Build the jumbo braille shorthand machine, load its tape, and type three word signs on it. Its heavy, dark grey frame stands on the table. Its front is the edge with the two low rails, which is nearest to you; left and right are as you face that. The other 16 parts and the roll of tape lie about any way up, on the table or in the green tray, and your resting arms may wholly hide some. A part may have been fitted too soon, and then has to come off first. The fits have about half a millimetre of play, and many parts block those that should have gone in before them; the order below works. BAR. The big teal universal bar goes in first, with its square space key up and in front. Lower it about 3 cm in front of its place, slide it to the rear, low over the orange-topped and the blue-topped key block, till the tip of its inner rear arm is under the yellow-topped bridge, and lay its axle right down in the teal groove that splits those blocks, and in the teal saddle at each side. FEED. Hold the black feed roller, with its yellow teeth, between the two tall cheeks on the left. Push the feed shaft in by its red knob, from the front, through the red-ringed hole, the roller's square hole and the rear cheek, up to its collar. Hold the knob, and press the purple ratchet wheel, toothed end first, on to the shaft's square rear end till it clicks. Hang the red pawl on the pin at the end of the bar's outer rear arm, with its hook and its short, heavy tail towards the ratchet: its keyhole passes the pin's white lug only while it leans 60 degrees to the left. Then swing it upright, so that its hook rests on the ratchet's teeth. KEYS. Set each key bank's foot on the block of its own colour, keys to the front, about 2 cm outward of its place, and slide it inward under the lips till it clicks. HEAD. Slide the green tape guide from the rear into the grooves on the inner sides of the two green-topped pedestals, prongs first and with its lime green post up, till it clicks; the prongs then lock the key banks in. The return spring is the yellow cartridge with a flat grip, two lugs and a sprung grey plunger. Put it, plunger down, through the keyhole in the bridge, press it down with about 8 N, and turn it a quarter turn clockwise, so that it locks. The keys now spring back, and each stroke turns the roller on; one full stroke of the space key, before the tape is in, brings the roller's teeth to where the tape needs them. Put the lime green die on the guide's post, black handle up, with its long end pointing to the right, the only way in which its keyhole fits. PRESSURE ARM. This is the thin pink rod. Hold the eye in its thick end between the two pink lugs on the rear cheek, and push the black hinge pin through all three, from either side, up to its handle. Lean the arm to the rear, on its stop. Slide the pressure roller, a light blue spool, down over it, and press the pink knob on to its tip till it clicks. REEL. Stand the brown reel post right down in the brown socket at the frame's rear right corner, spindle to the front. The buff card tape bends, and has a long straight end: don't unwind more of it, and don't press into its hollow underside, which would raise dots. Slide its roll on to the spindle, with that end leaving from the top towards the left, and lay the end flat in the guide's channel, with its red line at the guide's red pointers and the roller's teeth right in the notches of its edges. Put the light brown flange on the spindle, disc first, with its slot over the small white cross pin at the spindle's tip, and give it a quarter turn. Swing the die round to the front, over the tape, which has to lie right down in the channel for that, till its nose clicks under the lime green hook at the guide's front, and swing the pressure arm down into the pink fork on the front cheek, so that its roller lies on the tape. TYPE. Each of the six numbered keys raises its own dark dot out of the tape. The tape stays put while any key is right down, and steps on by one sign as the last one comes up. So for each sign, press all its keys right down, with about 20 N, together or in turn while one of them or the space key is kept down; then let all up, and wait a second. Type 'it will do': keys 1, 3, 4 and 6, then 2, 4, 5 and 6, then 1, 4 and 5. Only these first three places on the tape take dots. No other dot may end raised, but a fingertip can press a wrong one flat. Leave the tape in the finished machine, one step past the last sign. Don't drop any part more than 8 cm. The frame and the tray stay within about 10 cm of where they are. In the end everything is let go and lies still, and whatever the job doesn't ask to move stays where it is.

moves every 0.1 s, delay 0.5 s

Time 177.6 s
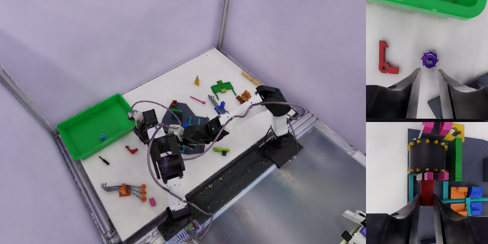C557 R494746382429564529516476596020 L447757394445574539562504578030

L501462504508508498500
L498451506513515498500
L494442509518521499500
L492445509522525502505
L493454508524528505505
